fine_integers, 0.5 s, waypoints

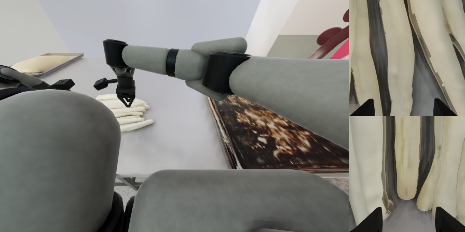R 451 277 115, -4 19 -98, 97 24 1, 37. L 402 486 113, 4 -48 -88, -100 -8 0, 41. Base. Camera 66 61 422, 70 0 -72, 0 -100 0
45142,27699,11505,-18383,-23526,-1902,3665,40176,48630,11319,20203,-18755,5203,4076,0,0,0

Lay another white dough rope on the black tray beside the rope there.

45139,27703,11501,-18381,-23532,-1905,3615,40180,48635,11316,20206,-18756,5204,4192,9,2215,0
